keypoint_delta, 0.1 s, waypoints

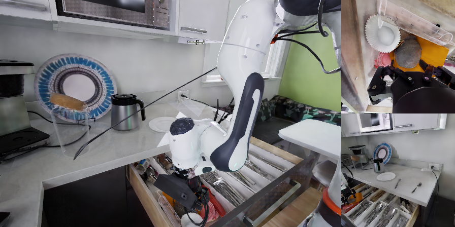R 94 508 483, 16 97 19, -77 0 64, 87. Camera 382, 1 32 95, 100 -4 0

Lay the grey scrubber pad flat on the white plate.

R519518488503495492511505487
